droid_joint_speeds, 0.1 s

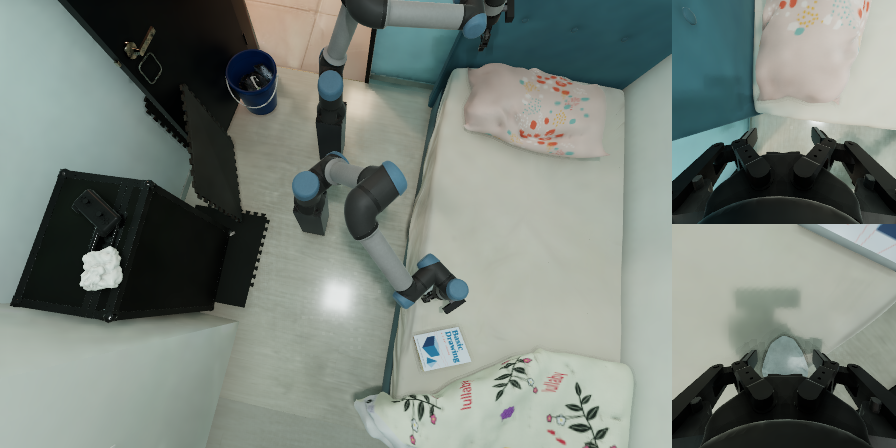R joints -217 -50 85 -124 -90 10, 637 -557 485, 0 0 -100, -72 -69 0, 85. L joints -169 -74 78 -104 -89 6, 610 511 782, 17 4 -98, 9 -100 -3, 85. Camera 221 -673 1881, -5 23 -97, 98 21 0

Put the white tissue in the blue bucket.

[0.00, 0.01, 0.01, -0.02, 0.00, 0.00, 0.00, 0.00, 0.00, 0.00, 0.00, 0.00, 0.00, 0.00]
